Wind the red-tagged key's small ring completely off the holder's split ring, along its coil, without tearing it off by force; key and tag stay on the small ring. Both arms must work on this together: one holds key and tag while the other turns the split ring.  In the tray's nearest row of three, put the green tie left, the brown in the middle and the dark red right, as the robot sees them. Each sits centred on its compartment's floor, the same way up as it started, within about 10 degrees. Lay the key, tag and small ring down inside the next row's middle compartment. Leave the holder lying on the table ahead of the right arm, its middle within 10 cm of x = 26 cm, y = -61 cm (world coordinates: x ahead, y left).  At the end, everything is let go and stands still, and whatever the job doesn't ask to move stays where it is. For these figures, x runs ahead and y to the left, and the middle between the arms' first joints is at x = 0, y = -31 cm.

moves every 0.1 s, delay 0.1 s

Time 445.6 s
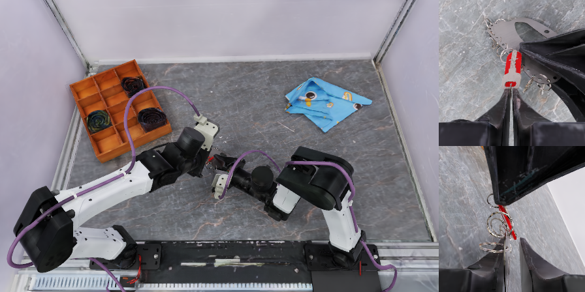C561 R486715365415505553534429561015 L477708359533573560585504448001

L491469512499502498499
L495473510500503497499
R500501500501500500494 L497476509499503497499
R500501500500501500494 L498478508500503497499
R500501499 L499477510500502497499
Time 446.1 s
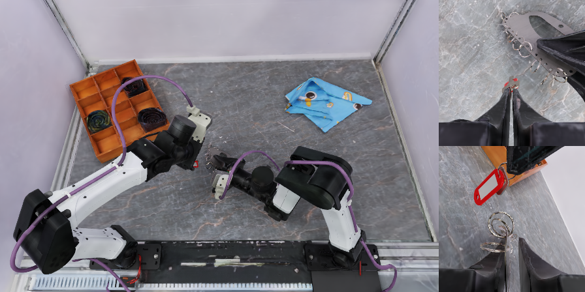C561 R486716365415505552534429562011 L472704361531577556586503448001

L500478510500502497499
R499499498 L501480510500502498499
R498500498 L501481511500502498499
R498500497 L501482511501502498499
R499500498501500500492 L502483510501502497499
